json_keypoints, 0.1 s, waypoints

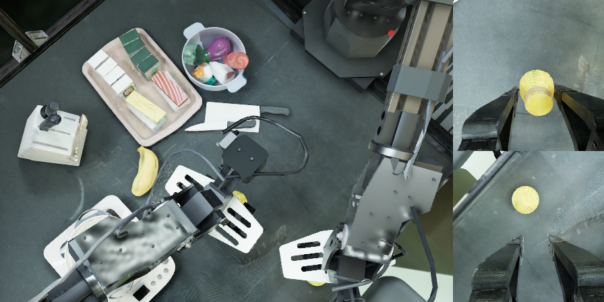R -225 -88 79, -11 9 -99, 64 77 0, 24. L -68 -54 77, -9 -38 -92, -98 -11 15, 33. Camera -98 -4 706, 15 -16 -97, -71 -70 1
{"right": {"points": [-211.9, -98.6, 197.8, -239.2, -104.7, 79.0, -210.6, -70.6, 79.0]}, "left": {"points": [-56.5, -7.6, 187.0, -93.8, -56.4, 80.5, -41.5, -50.7, 72.8]}}

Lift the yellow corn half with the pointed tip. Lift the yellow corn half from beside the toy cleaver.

{"right": {"points": [-209.7, -98.9, 198.8, -237.3, -104.2, 80.1, -209.2, -70.8, 80.1]}, "left": {"points": [-56.8, -10.2, 188.9, -87.9, -58.5, 81.4, -46.1, -53.8, 75.7]}}
